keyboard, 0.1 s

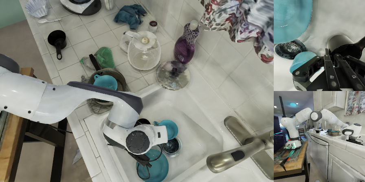R 60 849 207, 16 93 32, -77 -8 63, 5. Camera 896, 0 89 45, 100 0 0

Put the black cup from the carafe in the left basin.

> x3
